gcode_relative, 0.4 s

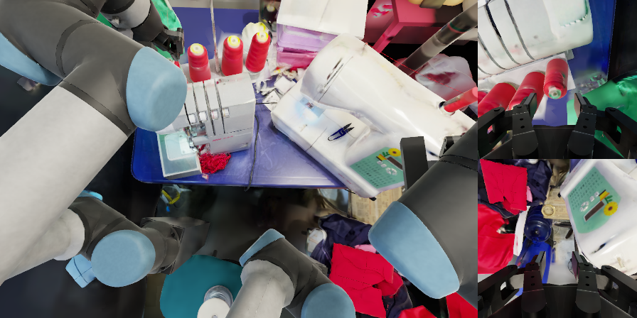R 290 -345 714, 9 -49 -87, 98 17 0, 34. L 452 254 680, 25 3 -97, -13 99 0, 48. Camera 148 6 1112, 24 5 -97, 24 -97 1

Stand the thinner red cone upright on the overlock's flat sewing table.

T1 G91 G1 X0.0 Y0.0 Z0.0 A0.0 B0.0 C0.0 S34.5
T2 G91 G1 X4.0 Y1.1 Z-19.8 A0.0 B0.0 C0.0 S48.0
